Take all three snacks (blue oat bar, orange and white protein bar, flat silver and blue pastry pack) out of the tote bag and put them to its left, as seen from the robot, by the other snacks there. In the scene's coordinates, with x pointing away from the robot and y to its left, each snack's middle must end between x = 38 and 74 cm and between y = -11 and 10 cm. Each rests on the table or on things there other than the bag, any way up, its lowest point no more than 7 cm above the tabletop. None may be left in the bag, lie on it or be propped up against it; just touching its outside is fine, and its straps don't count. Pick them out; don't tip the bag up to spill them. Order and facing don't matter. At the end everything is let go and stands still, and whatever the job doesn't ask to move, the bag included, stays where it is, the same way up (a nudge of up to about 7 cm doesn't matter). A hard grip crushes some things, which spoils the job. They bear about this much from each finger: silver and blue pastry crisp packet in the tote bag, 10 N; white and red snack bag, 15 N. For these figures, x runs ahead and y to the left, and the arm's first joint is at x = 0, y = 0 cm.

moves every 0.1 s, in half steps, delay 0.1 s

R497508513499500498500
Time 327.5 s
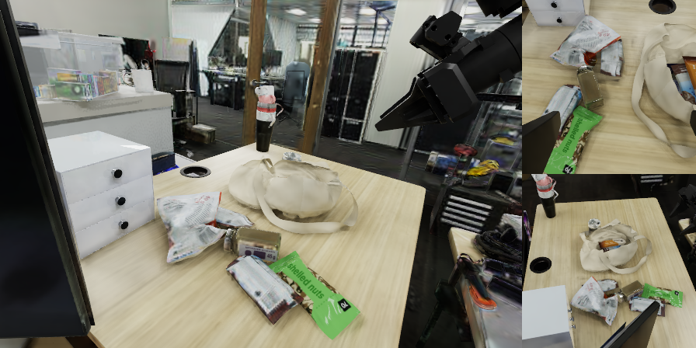C523 R544516346434567533544500590087

R495516528499500496500
R489528553498498492500
R486540572497496488500
R482556596494496485500
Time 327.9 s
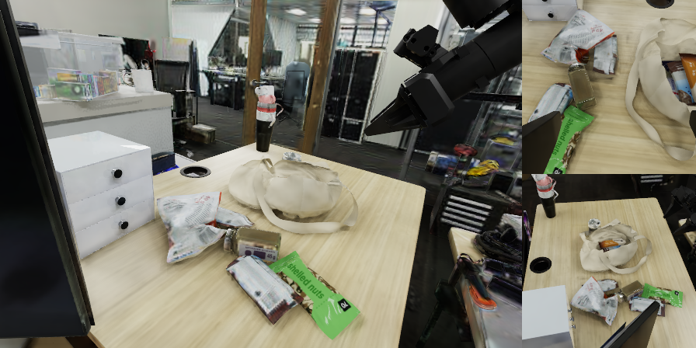C523 R543521354436570531544500590086

R480564611493496483500
R478568620493494483500
R477570622493494481500
R476568620493496481500
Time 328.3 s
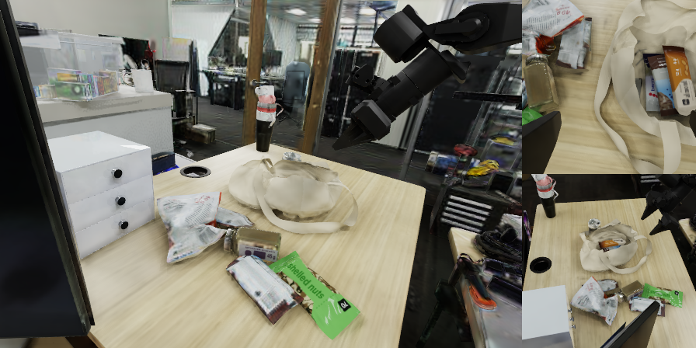C523 R539534376444579525541500591086

R478568618493496481500
R480556603494496485500
R484548587494496487500
R489532561495498491500
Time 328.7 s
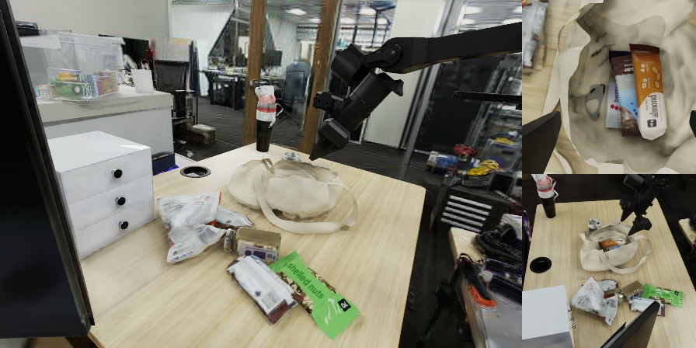C523 R534548398453586519538500592086

R492522541498498494500
R497510519
R500504508
hold
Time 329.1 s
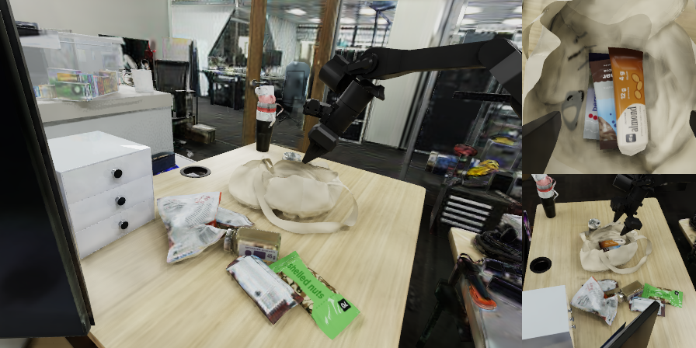C523 R533552405456588517537501593086

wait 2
R487512506
R473524509
R455540516501498502500
R442552522
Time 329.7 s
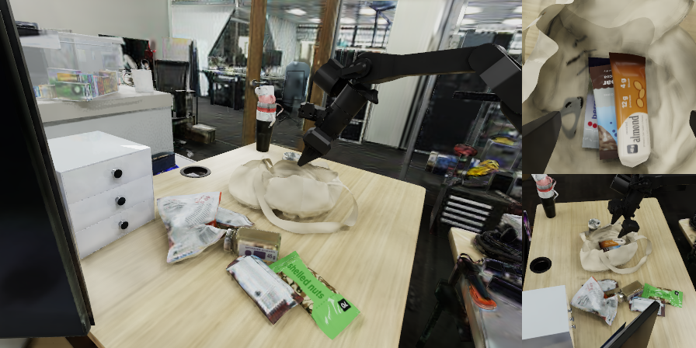C523 R529556406456588517537501593086

R443542486
R451530447498500499500
R460514422
R469504415497500497500
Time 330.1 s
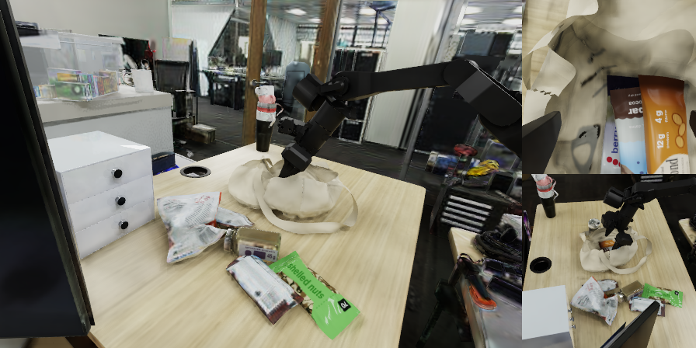C523 R519564401456588516536501593086

R493506413
R513506416498500494500
R540508427
R560506436
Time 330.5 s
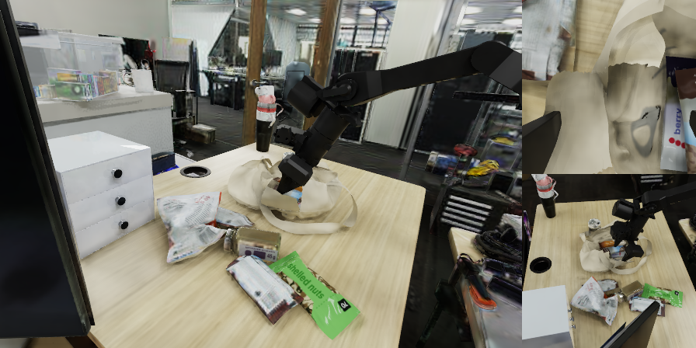C523 R519565383458590515535501594086

R560508430
R547506421
R540506417
R540508417
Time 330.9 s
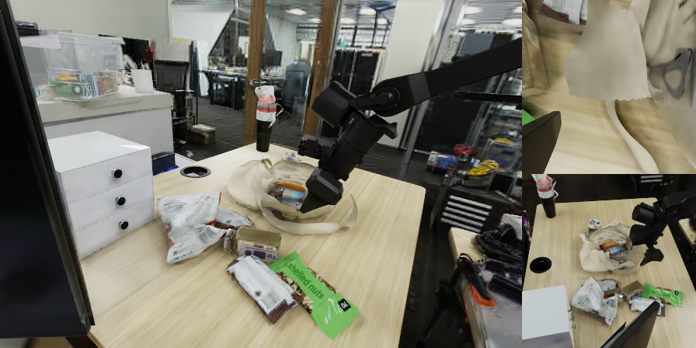C523 R530566368459590515535501594086

R530504436
R522502453
R508490492
R497476519
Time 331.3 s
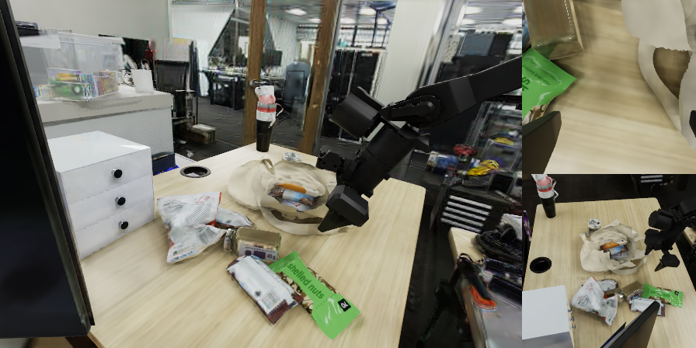C523 R535566357459590515535500594086

R489458561
R486450585
R493464612
R500482624
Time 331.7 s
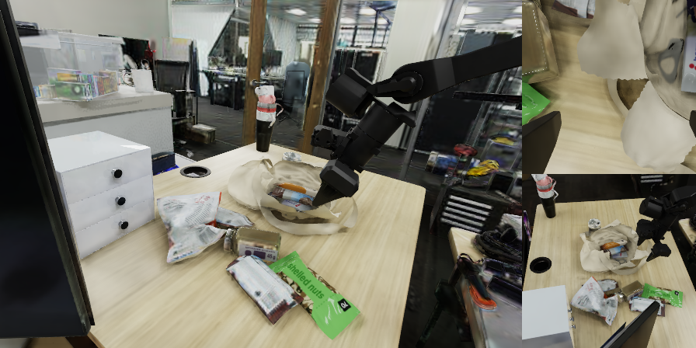C523 R533559370458590516536500593086

R508502630
R510506630
R517528618
R526552605
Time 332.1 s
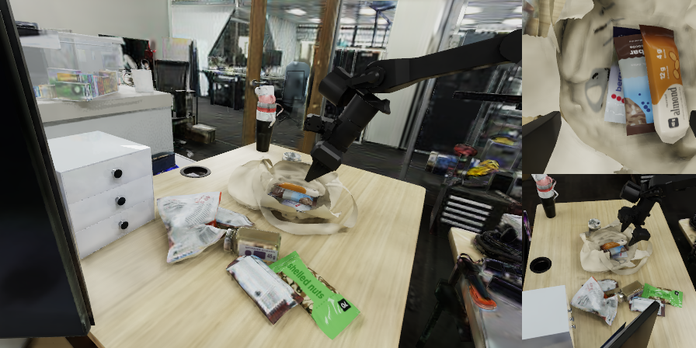C523 R534560396458590515536501593086

R535546584
R541532568502500499500
R536512548
R529510538
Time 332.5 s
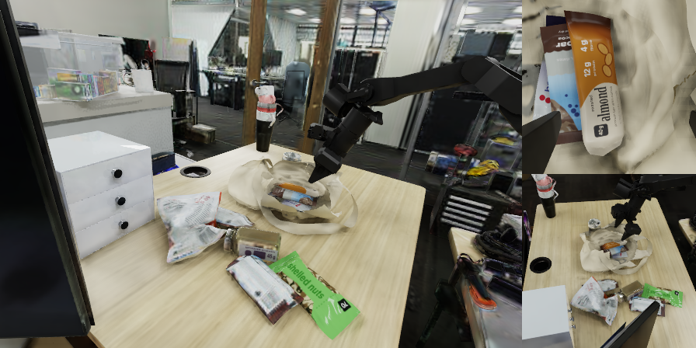C523 R541568412458590515536501593086

R506498515499498498491
R486488493499496498491
R470478475497494497481
R460470465497490497483
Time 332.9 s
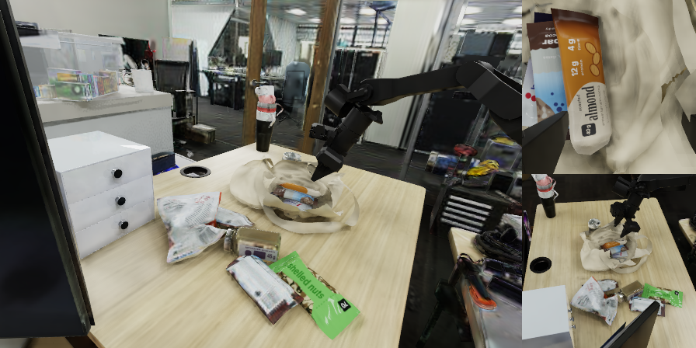C523 R541567413459590514534501594071

R465474470497492497483
R475482478498494499500
R489490490
R498496499500500500505
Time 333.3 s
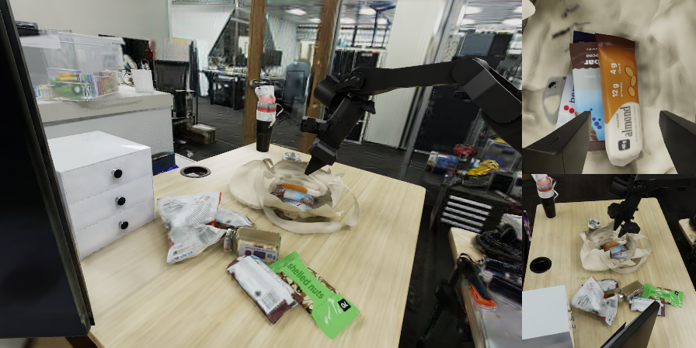C523 R535563408460591510529503596049

hold
hold
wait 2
R492508502501496502500
R485518504501494502500
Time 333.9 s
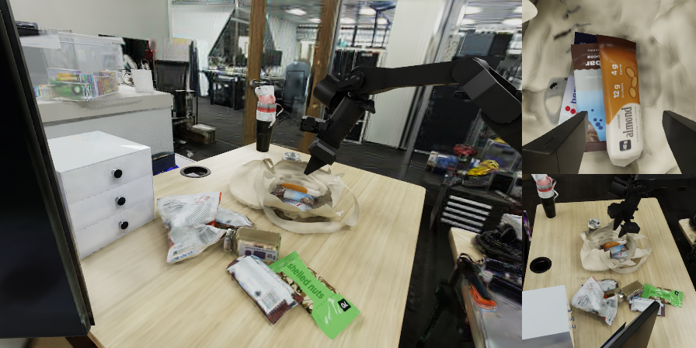C523 R535563408459591510529503596050

R475536509501492504500
R468552511501490504500
R477554508501494502500
R489546505502496501500
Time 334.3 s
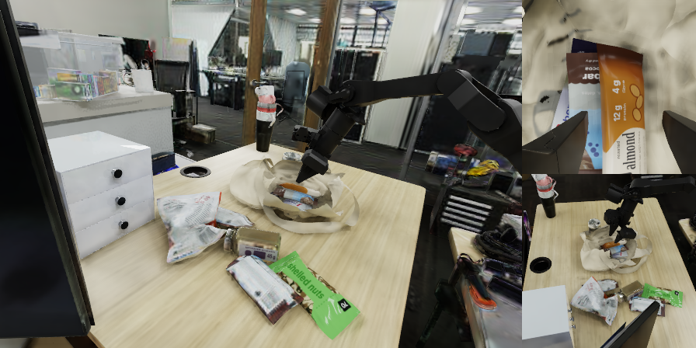C523 R530571409457590508524503597050

R496536501
R499528502
R501514502
R502508499
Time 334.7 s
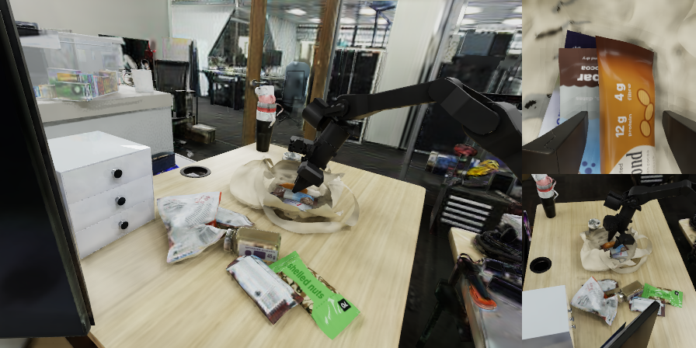C523 R529577409456589508522502597050

R501506498
R502504499
R502504499
R502506499
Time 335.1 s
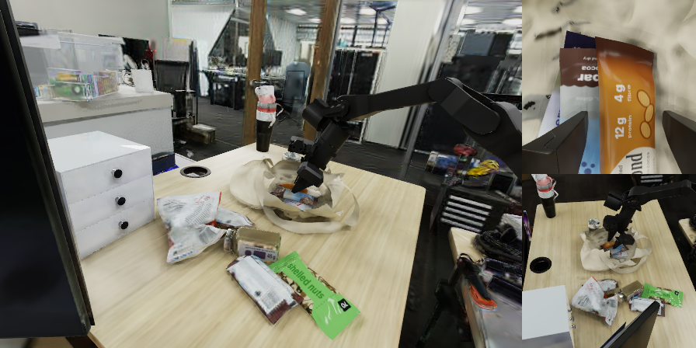C523 R529577409455589508522502597050

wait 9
R501500502500502500495
R501498502500502500495
R500500500500500500491
R502502501500500500491
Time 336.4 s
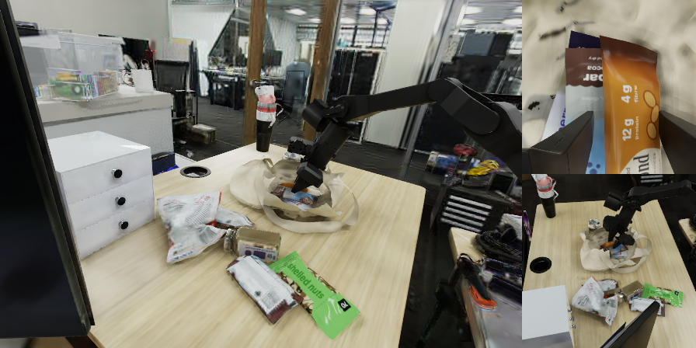C523 R528577409455589508522503597042

R500500500500500500495
R502500501500500500492
R501500502500500500491
R500498500500500500493
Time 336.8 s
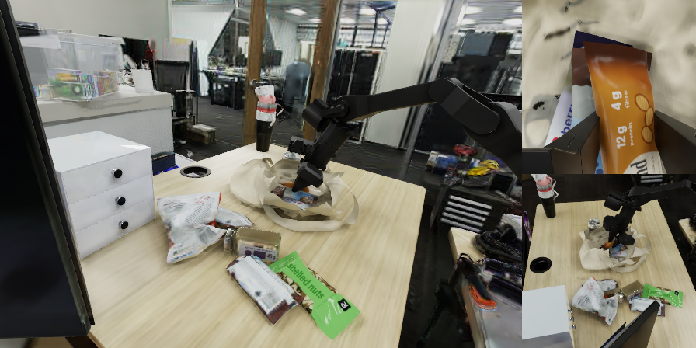C523 R528577409455589508522503597031

R501498502500500500494
R501498502500500500495
R500500500500500500495
R500488500500500500505
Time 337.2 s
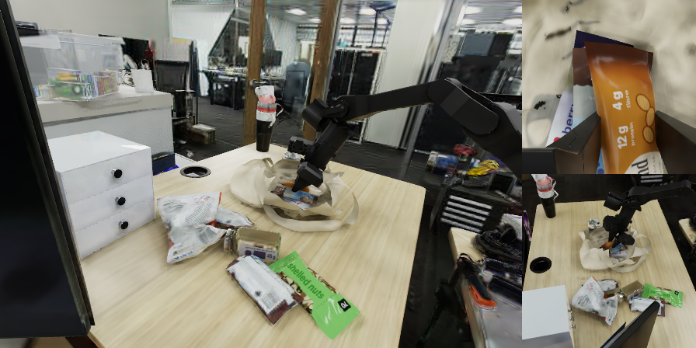C523 R528577409455589507522503597031

R502474499
R501448496502500501500
R502422493505500503500
R502404483503500505500
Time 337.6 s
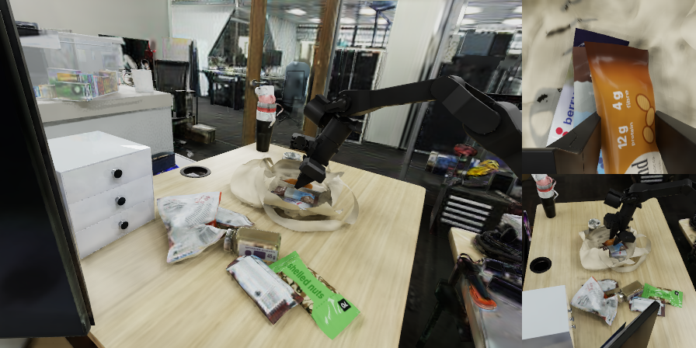C523 R530572409457590508523503597031

R506396478503500505500
R506420478
R504442482503498503500
R499470488
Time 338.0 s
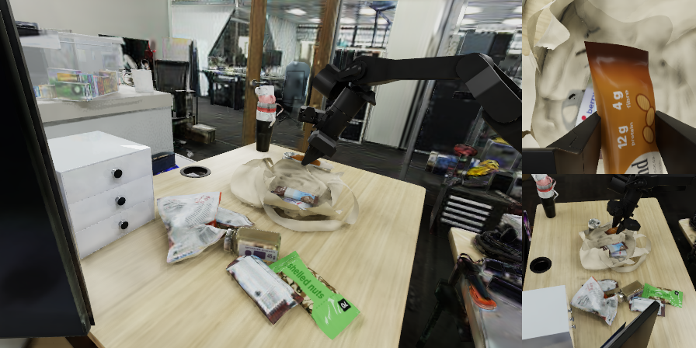C523 R531556406455589510523501597031

R496486493
R495492497
R498492499
R498492499
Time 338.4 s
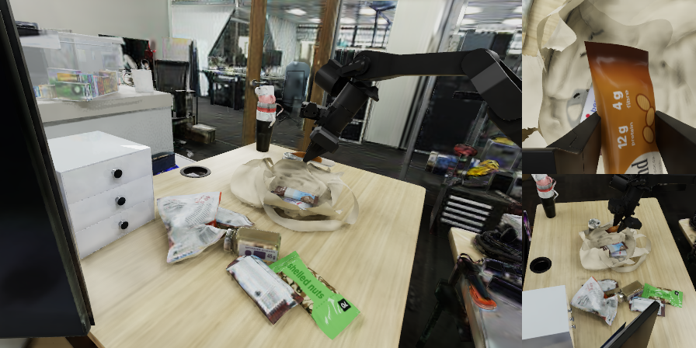C523 R532554405455589510523501597031

R497494497
R498494499
R498496499
hold
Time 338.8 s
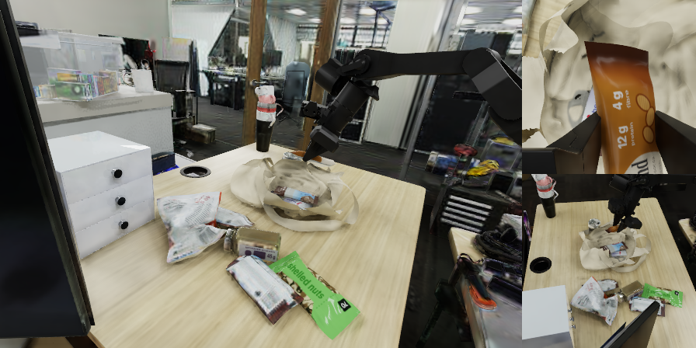C523 R531553405454588510523501597031

hold
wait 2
R501502481498506499500
R501504465498512499500
R500504430498522494500
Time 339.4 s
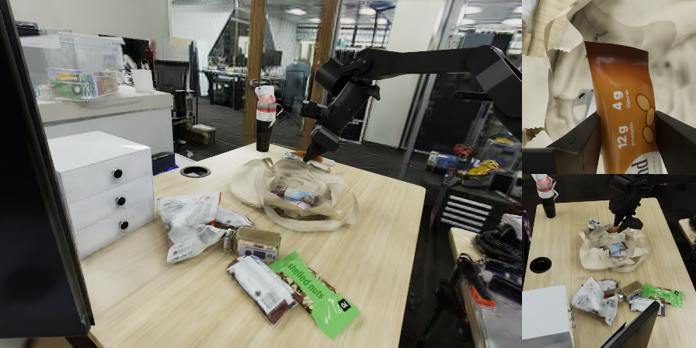C523 R531553402455589510525501597031

R501506402498528492500
R503506379497536488500
R504506368497540488500
R504506362497542488500
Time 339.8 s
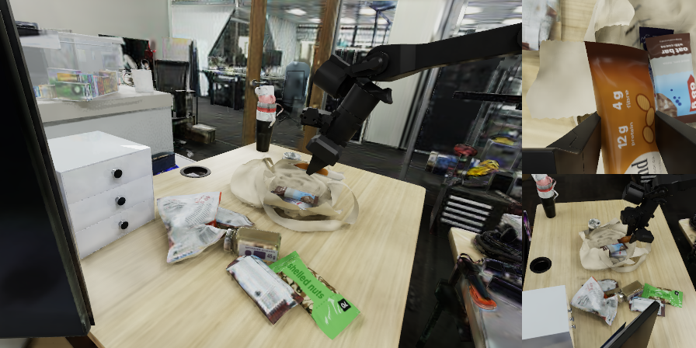C523 R531554382464592518544500590031

R504508360497542488500
R502536375497538488500
R501566390497534488500
R500598440498522494500
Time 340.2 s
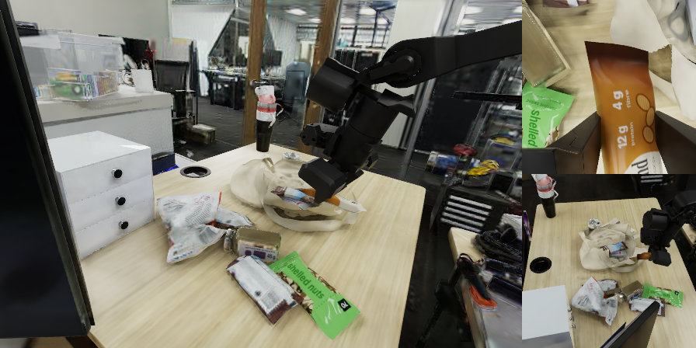C523 R532559356479595525566495575031

R499616480499510498500
R497600505
R497574503
R499548502
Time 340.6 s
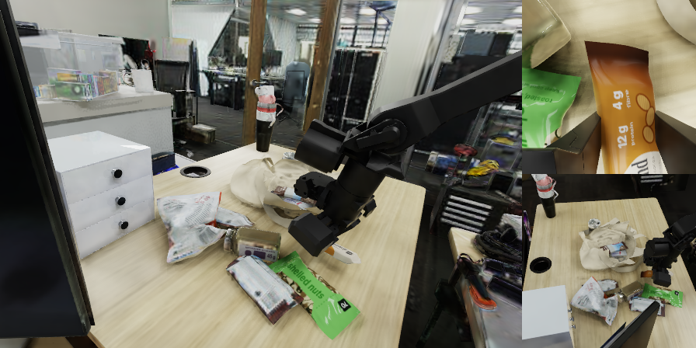C523 R532579351483595526571494570031

R499536502
R499518502500500500515
R499506502500500500515
R502504499499500498509
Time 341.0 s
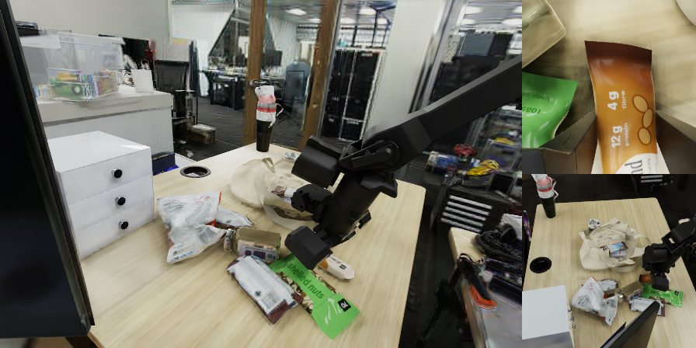C523 R532584352482595527571494570041

R499504496
R499504498
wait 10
R502484499
R501466498498500501500
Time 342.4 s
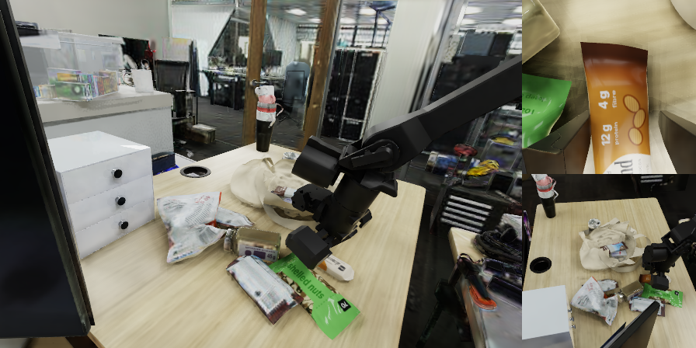C523 R532584352483595527571493570045

R500424500497498505500
R501392504496498507500
R502380537496486509507
R504386569499472511507
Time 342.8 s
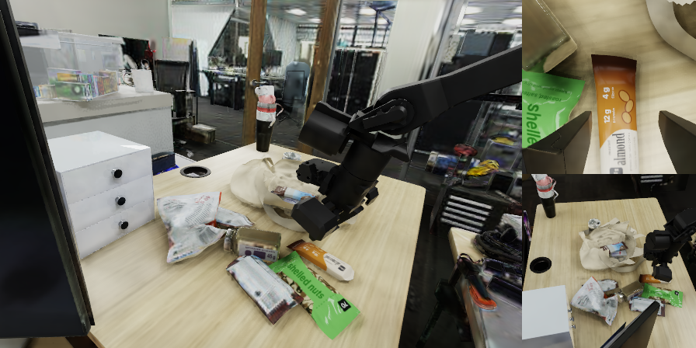C523 R532568352479595523570497572046

R506424606505456509514
R505460627506448509510
R506492637506444507514
R505502642506446507507
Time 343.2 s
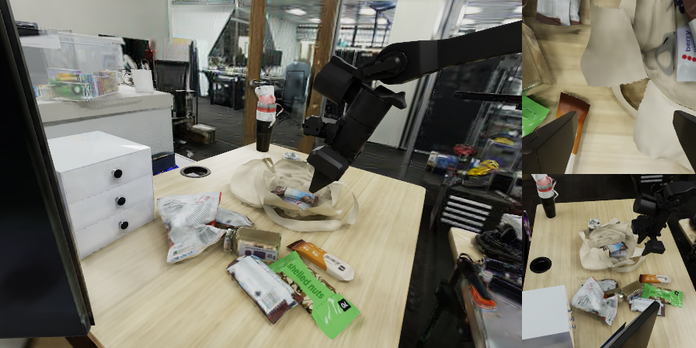C523 R532556373466593515545501589066

R503522626503460505508
R503536611500472506500
R502540576497488503500
R501532549
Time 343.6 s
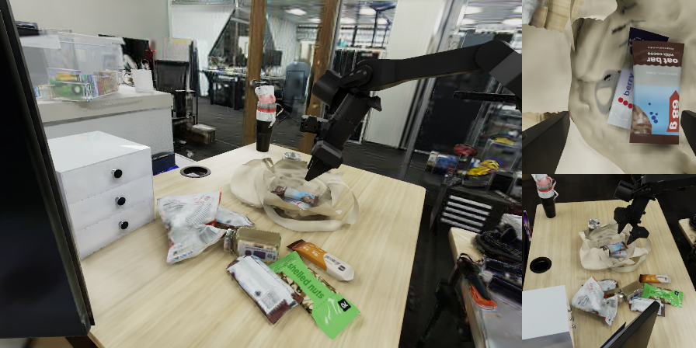C523 R533561396459591505521504598075

R501516520
R500504506
hold
R501496502
